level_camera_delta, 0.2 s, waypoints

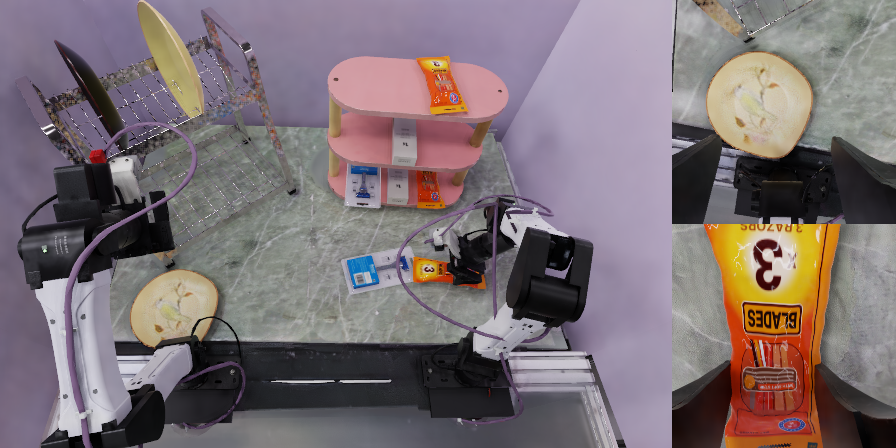R 324 914 417, -50 86 0, 8 5 100, 55. L -329 625 342, -12 78 62, 98 0 18, 77. Camera 941, 2 85 52, 100 -2 0

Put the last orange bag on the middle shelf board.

R509464507502514500486 L500500500500500500501
